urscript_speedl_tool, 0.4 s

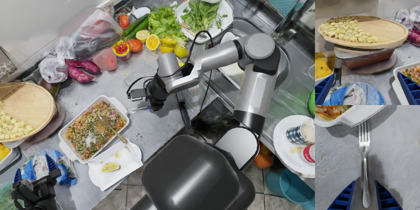R -41 895 267, -33 94 -7, -19 1 98, 30. L -450 797 4, -46 28 84, 88 -1 48, 102. Camera 959, 0 96 28, 100 0 0

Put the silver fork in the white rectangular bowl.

speedl(in_tool([-0.006, 0.002, 0.015, 0.00, 0.00, 0.00]), a=5) # right
rq_move(182) # right
speedl(in_tool([0.000, 0.000, 0.000, 0.00, 0.00, 0.00]), a=5) # left
rq_move(0) # left
